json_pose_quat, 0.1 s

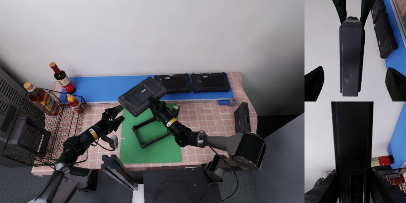R 284 -21 257, 80 60 0, -8 11 -99, 35. L 222 114 271, 68 -72 -14, -9 11 -99, 75. Camera -140 -20 965, 51 -1 -86, -5 -100 -2
{"right": {"position": [0.284, -0.021, 0.257], "rotation": [0.652, -0.611, 0.358, -0.271], "gripper": 0.035}, "left": {"position": [0.222, 0.114, 0.271], "rotation": [0.242, -0.278, 0.703, -0.609], "gripper": 0.075}}

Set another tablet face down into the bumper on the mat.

{"right": {"position": [0.284, -0.022, 0.257], "rotation": [0.653, -0.611, 0.358, -0.270], "gripper": 0.000}, "left": {"position": [0.233, 0.105, 0.274], "rotation": [0.243, -0.276, 0.703, -0.609]}}
